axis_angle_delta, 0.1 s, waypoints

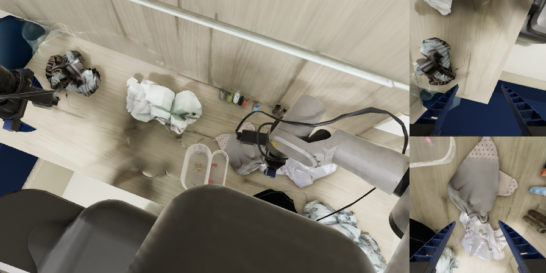R 350 -108 57, 0 -1 -100, 99 11 0, 101. L 203 561 168, 0 0 -100, -96 -28 1, 101. Camera 120 20 906, 24 9 -97, 36 -93 0

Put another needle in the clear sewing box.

right position: 0.7 -1.9 3.0; rotation: 0.11 -0.14 0.98 4.5; gripper: 9.6
left position: -0.1 0.0 0.0; rotation: -0.93 -0.35 0.01 0.2; gripper: 10.2
